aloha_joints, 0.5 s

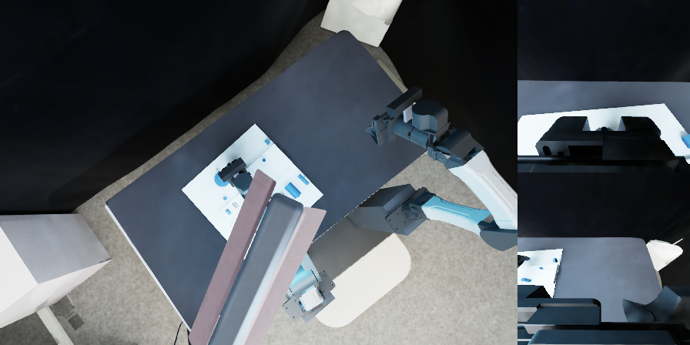R joints -1 72 71 -42 1 0, 332 -255 231, 74 -2 -67, -2 -100 0, 74. L joints -8 122 68 29 -5 -4, 550 183 33, 90 -3 -43, -3 -100 2, 12. Camera 355 200 1075, 10 -8 -99, -62 -78 0
[-0.143, 2.134, 1.188, 0.499, -0.095, -0.071, 0.16, -0.014, 1.249, 1.248, -0.738, 0.010, 0.005, 1.00]

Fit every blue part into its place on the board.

[-0.150, 2.178, 1.100, 0.809, 0.000, -0.003, 0.00, -0.014, 1.249, 1.248, -0.738, 0.010, 0.005, 1.00]
